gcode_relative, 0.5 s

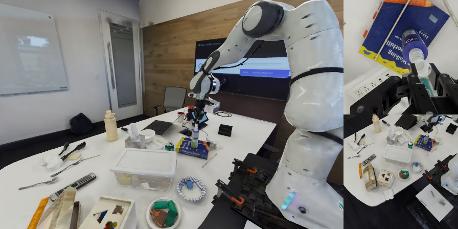R 543 -268 258, 6 2 -100, -78 63 -3, 23. Camera 85 557 621, 61 -72 -32, -76 -65 3

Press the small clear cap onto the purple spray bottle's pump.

G91 G1 X1.0 Y4.7 Z-6.4 A-11.6 B5.3 C-0.8 S0.3
